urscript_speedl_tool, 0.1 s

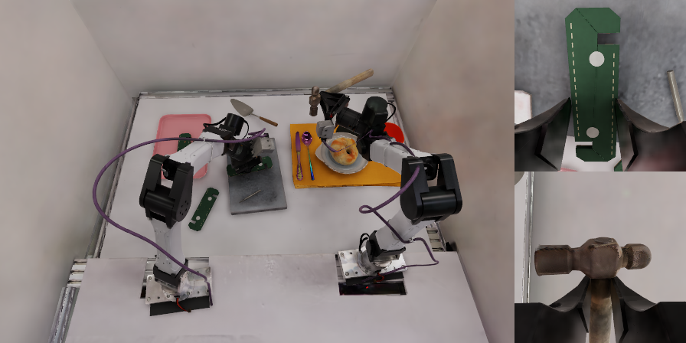R 195 682 651, -80 6 59, -1 -100 9, 20. L -47 877 519, 52 83 17, 22 6 -97, 48. Camera 954, -2 87 49, 100 2 0

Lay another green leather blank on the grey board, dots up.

speedl(in_tool([0.000, 0.000, 0.000, 0.00, 0.00, 0.00]), a=5) # right
rq_move(255) # right
speedl(in_tool([0.009, -0.011, 0.029, -0.07, 0.02, 0.13]), a=5) # left
rq_move(172) # left
